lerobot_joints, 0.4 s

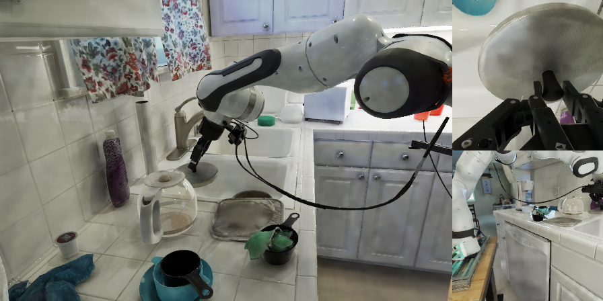R joints 3 39 -11 -77 35 135 -53, 827 -14 93, 41 27 -87, -49 87 4, 23. Camera 161 569 464, 62 -70 -35, -76 -65 -5
{"j1.pos": 3.0, "j2.pos": 39.2, "j3.pos": -10.6, "j4.pos": -76.7, "j5.pos": 35.0, "j6.pos": 135.0, "j7.pos": -52.6, "grip.pos": 28}

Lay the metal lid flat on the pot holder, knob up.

{"j1.pos": 4.2, "j2.pos": 9.8, "j3.pos": -9.9, "j4.pos": -118.3, "j5.pos": 39.0, "j6.pos": 143.3, "j7.pos": -61.8, "grip.pos": 0}
